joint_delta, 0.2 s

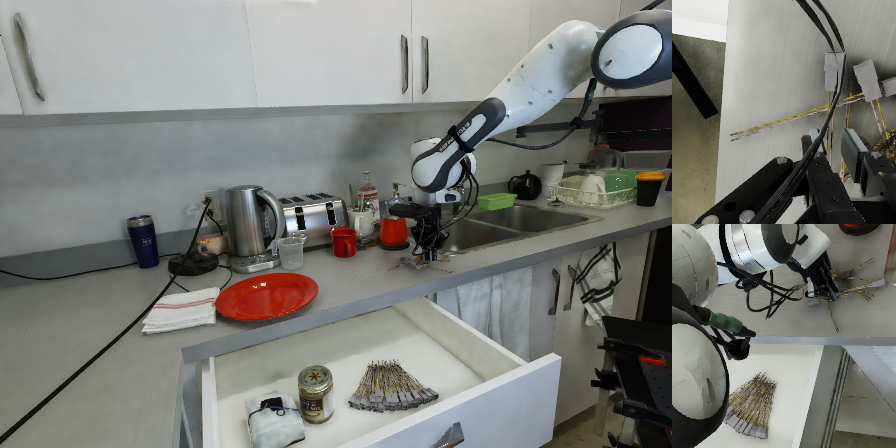R joints -5 30 -15 -102 8 129 94, 613 -217 30, -4 -1 -100, 89 -46 -3, 21. Camera 368 707 383, 51 -83 -24, -86 -51 -7

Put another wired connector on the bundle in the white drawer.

R494489506480511526481501
